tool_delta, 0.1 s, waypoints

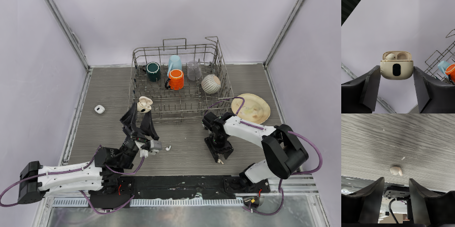R 210 906 293, 4 99 -12, 94 0 34, 45. L -113 567 353, 47 -51 72, 67 74 9, 54. Camera 941, -2 86 51, 100 3 0

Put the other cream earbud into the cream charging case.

R507499514501500505501 L501500500500500500489
